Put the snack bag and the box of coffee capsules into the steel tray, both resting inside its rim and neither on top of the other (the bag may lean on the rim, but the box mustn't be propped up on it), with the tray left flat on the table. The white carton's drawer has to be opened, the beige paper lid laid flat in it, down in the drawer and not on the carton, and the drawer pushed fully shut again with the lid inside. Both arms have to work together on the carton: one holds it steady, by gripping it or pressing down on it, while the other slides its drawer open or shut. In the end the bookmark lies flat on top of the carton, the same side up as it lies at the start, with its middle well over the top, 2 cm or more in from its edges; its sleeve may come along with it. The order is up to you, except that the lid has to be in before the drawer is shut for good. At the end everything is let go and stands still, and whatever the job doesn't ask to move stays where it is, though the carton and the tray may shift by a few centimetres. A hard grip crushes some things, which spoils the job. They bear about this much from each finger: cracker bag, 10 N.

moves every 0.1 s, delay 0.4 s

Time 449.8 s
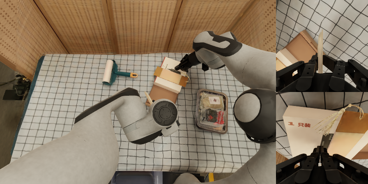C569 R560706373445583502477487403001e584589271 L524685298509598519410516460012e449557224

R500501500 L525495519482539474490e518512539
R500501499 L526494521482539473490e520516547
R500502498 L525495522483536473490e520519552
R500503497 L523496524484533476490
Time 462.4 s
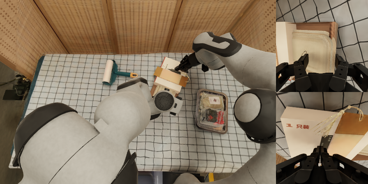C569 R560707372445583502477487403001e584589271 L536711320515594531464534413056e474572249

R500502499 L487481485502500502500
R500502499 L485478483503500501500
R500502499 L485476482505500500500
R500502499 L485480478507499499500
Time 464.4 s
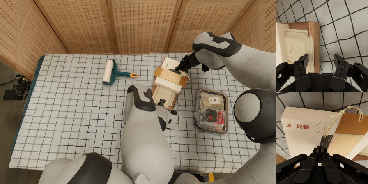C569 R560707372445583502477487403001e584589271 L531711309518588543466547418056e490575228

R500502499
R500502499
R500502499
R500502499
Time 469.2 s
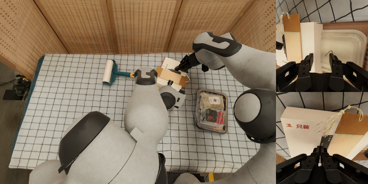C569 R560707372445583502477487403001e584589271 L543710336520586548466552421036e489582247

R500502499 L499496500
R500502499 L499496501
L499497501
R500502499
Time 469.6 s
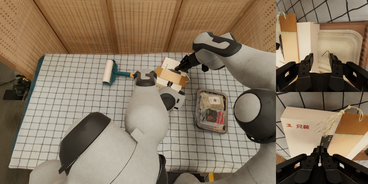C569 R560707372445583502477487403001e584589271 L543711335520586547466551421036e489582247

hold
R500502499
R500502499
R500502499
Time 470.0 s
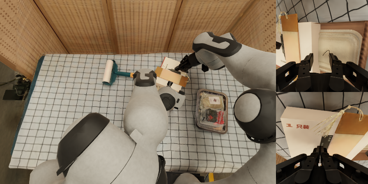C569 R560707372445583502477487403001e584589271 L542710335520586548467551421036e488581246

R500502499
hold
R500502499 L499496499
L498491497
L496482491500500500519
L493474485500501500519
R500502499 L487477472499501501516
L481483462497500502508
R500502499 L476491453496500503500
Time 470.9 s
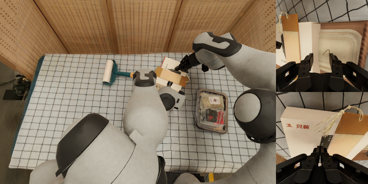C569 R560707372445583502477487403001e584589271 L542709335520586548467552421039e487580245

L474497449495500503500
R500502499 L478507459496499502500
L484515469497498501500
R499502497 L493520487499498499500
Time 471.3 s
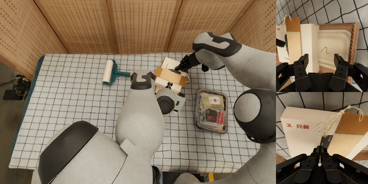C569 R560707372445583502477487403001e584589271 L539704327520586547465551421056e484575240

R498502496 L501522501
R498503494 L507518517502499498500
R497503492 L512514527503499498500
R497503492 L517508537503499498500
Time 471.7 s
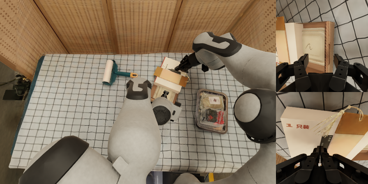C569 R560707372445583502477487403001e584589271 L533706316518588544464547419056e483572235

R497503492 L521506542503499497500
R497503492 L523506543502499497500
R497503492 L522507544
R497503492 L522507545503500499500
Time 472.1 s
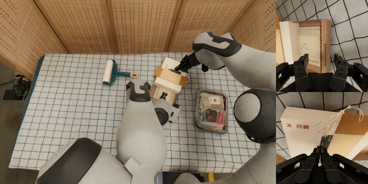C569 R560707372445583502477487403001e584589271 L534709320518588545464548420056e487575236

R497503492 L523506546503501500500e504520531
R497503492 L522506543503501501500
R497503492 L521506541
R497503492 L518507534
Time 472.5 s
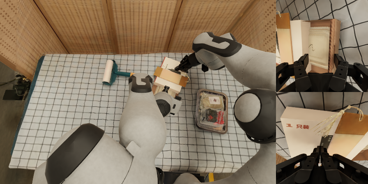C569 R560707372445583502477487403001e584589271 L539709331521586546467551420056e487578243

R497503492 L515507529
R497503492 L514507525
R497503492 L513507523
R497503492 L512507521
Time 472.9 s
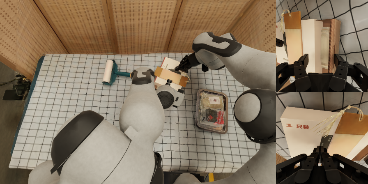C569 R560707372445583502477487403001e584589271 L542708338520586547466552421056e486580249

R497503492 L512507521
R497503492 L510507517
R497503492 L509507514
R497503492 L508507511
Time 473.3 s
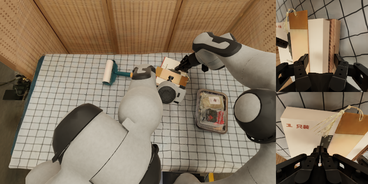C569 R560707372445583502477487403001e584589271 L544708343520586548466552421056e485582252

R497503492 L507507510
R497503492 L507507510
R497503492 L506506509
R497503492 L504504507
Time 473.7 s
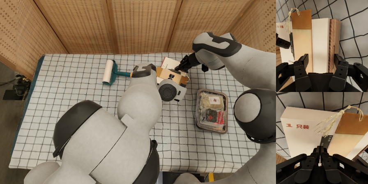C569 R560707372445583502477487403001e584589271 L545709345520585548466552422056e485583254

R497503492 L503502505
R497503492 L503500505
R497503492 L502498504
R497503492 L502497504
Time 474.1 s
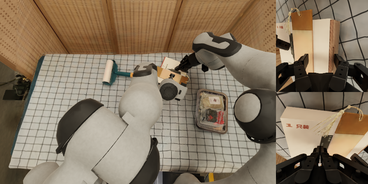C569 R560707372445583502477488403001e584589271 L546710346520586548466552421056e485584255

R497503492 L502496504
R497503492 L502495503
R497503492 L502495503
R497503492 L502495503
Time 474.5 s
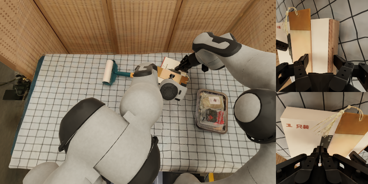C569 R560707372445583502477488403001e584589271 L546711346519586547466551421056e486585256

R497503492 L500492498
R497503492 L498490494
R497503492 L492483485501500498530
R497503492 L487476477501500498530
R497499493 L475460468501500498527
R498494494 L465448458500499498518
R499482496 L453434450498499498509
R500471498 L446425444497499497500
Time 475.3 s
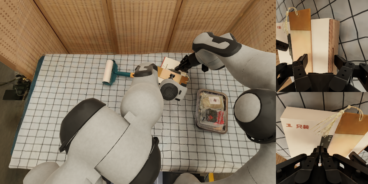C569 R560707372445583502477488403001e584589271 L546710346520585549465552422067e485583254

R506457495500500500540 L445429443496498498500
R512444492500500500540 L446437444496499499500
R521432484499500500540 L457455448496500499500
R529425477499500500540 L467471454496501499500
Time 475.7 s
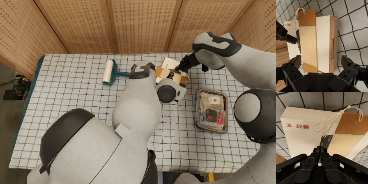C569 R561706372445584503477488403003e584588269 L538693341520584551465555424085e476572245

R531429474499500500540 L478487461496501500500
R528436472499500500540 L485498468497501500500
R519451475498500500540 L490503474497501500500
R511463479498499501533 L491505477497501500500
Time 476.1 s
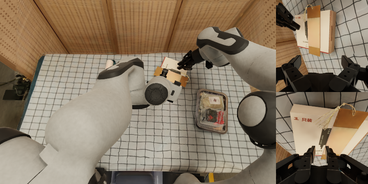C569 R565694372445584503477489403033e584583266 L528678334520583551467555423085e461562238

R503475484498499501524 L492505479
R499483487499499501514 L492504480
R498486489499499501505 L493502482
R498487490 L494500487
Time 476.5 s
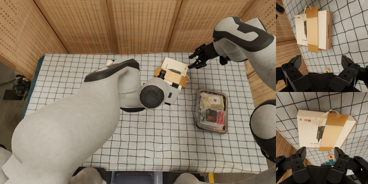C569 R573680367446584504476489403071e584577259 L526677332520584551466554423085e455560235

R499485491 L496499493
R499485492 L498498498
R499485492
R499489494 L502500502
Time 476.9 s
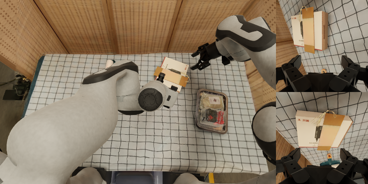C569 R573680366445584503477488403085e584576258 L525678327520585548466553422085e454559234

R499493496 L502501502
R498498498 L502502502
R498502500 L502502502
R498503502 L502502503
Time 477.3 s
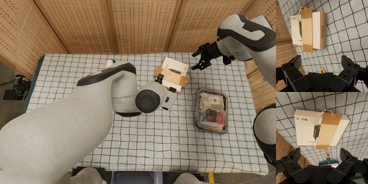C569 R573677365445584502478488403085e583574256 L524677326521585548466553422085e451559233

R499502503 L502502503
R500501504 L502501503
R500501504 L502501503
R500501504 L502501503
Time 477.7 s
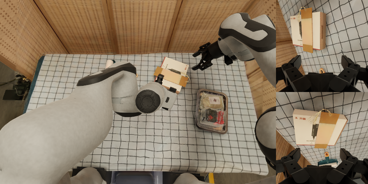C569 R573676363445584502478487403085e583573255 L524677326521585548467553422085e451559233

R500502504 L502501503
R500502504 L502500502
R501502504
R501502504
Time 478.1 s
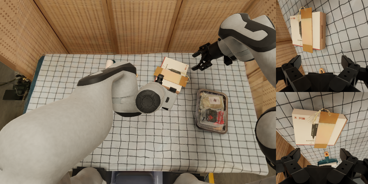C569 R573676363445583502478487403085e583573255 L524677326521585548466552422085e452559233

R501501504
R501500504
R501500504
R501500503
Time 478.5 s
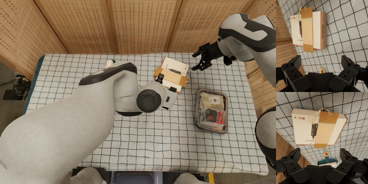C569 R573676363445583502478487403085e583573255 L524677327520585549466553422085e452559233

hold
hold
hold
hold
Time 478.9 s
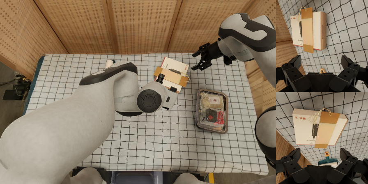C569 R573676364445583502477487403085e583574256 L525677327520585549466553422085e452559233

hold
hold
hold
hold
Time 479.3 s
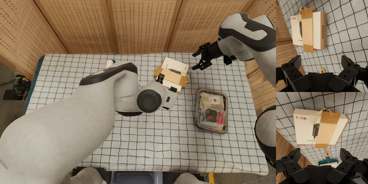C569 R573676364445583502477488403085e583574256 L525677327520585549466553422085e452559233

hold
hold
hold
hold
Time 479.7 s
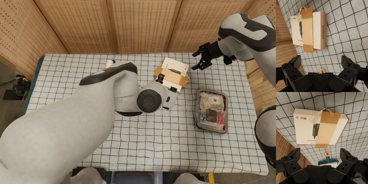C569 R573676364445583502478488403085e583574256 L525677327520585549466553422085e452559233

hold
hold
hold
hold
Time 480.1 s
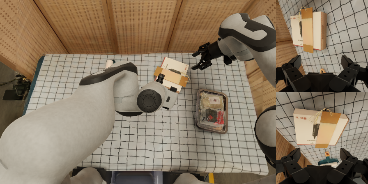C569 R573676364445583502478488403085e583574256 L525677327521585548467553422085e452559233

done
